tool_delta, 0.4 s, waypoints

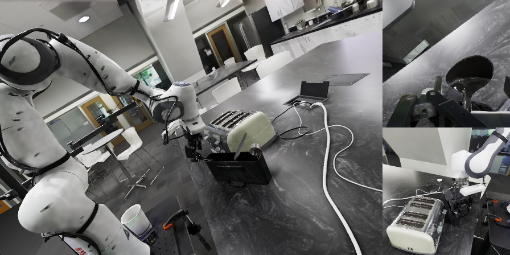R -173 370 756, -32 92 21, 44 -6 90, 80. Camera 512, -16 30 94, 88 48 0

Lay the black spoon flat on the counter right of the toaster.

R500495511501500497501
